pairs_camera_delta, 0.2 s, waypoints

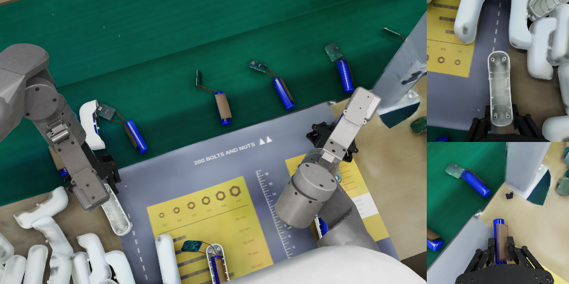R 230 -20 914, 39 -38 84, 85 50 -17, 19. L -193 91 878, 24 66 71, -86 49 -16, 28. Camera 889, 0 -31 -95

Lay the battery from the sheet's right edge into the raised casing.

R: position x=-5 y=-6 z=-34 rotation rx=+0.4 ry=-1.1 rz=-1.0 grip=-19 | L: position x=+5 y=-17 z=-30 rotation rx=+0.2 ry=-1.0 rz=-3.2 grip=-28
